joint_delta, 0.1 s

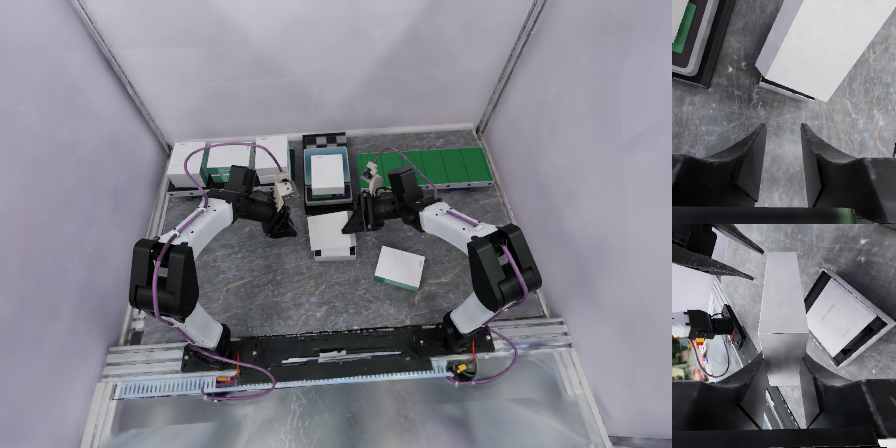R joints 21 90 53 -7 -48 23, 286 -47 143, 18 87 -46, 43 -49 -76, 30. L joints -14 94 64 -34 48 42, 311 109 121, 10 -80 -59, -94 -27 21, 35. Camera -175 2 968, 50 -2 -87, -6 -100 -2

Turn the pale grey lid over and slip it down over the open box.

R463599488598371603470 L505529496475542656501
